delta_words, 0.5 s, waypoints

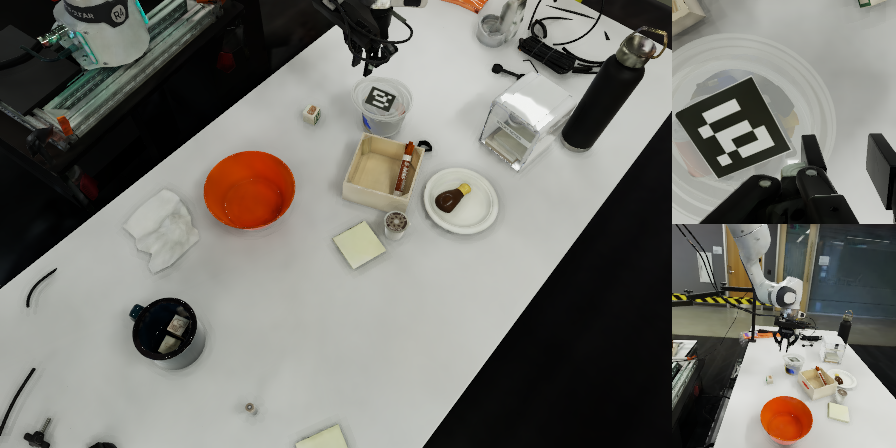R 60 769 764, -9 100 -3, -68 -5 73, 28. Camera 903, 1 89 46, 100 -1 0

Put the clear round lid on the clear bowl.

R left 1 down 35 near 2 tipnear 2 tipleft 5 close 1
